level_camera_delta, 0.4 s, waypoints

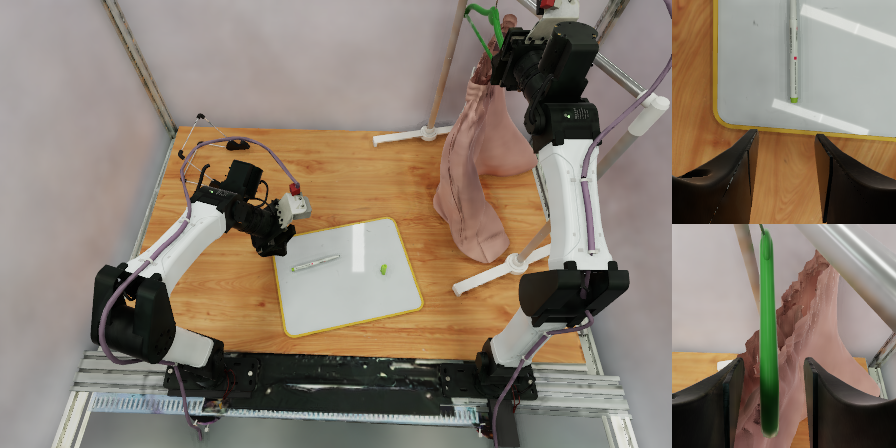R 323 489 671, -2 12 99, 100 1 2, 39. L -134 821 460, 59 79 17, 29 -1 -96, 39. Camera 963, -1 85 53, 100 1 0

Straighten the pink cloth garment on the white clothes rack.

R495506520500497499499 L500500500500500500501
